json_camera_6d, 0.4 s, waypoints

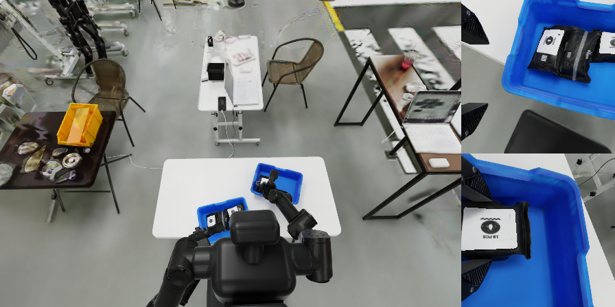R 232 214 1647, 1 -3 100, 94 34 0, 76. L -158 469 1322, -6 37 93, 42 85 -32, 75. Camera 1540, -2 -54 -84
{"right": {"position": [0.232, 0.214, 1.647], "rotation": [0.341, -0.939, -0.034, 0.940, 0.342, -0.001], "gripper": 0.076}, "left": {"position": [-0.158, 0.469, 1.322], "rotation": [0.906, -0.369, 0.207, 0.418, 0.851, -0.317], "gripper": 0.075}}

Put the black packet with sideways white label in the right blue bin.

{"right": {"position": [0.230, 0.173, 1.552], "rotation": [0.345, -0.938, -0.034, 0.939, 0.345, 0.003], "gripper": 0.075}, "left": {"position": [-0.158, 0.469, 1.322], "rotation": [0.906, -0.368, 0.207, 0.418, 0.851, -0.316], "gripper": 0.076}}
